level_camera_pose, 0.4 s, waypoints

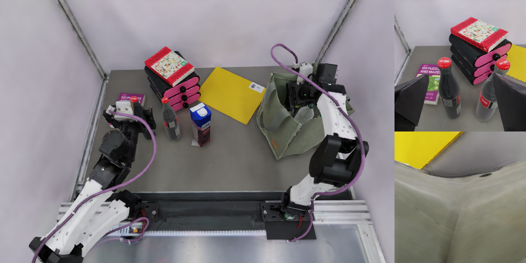R 368 783 583, -21 74 63, 96 2 29, 53. L -230 633 453, 0 -6 100, 100 0 0, 85. Camera 959, -3 87 49, 100 4 0
R592696396479574563596502529053 L442658363500494600600500500085

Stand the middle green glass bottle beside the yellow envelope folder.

R592699398481575563596501528052 L442658363500494600600500500086
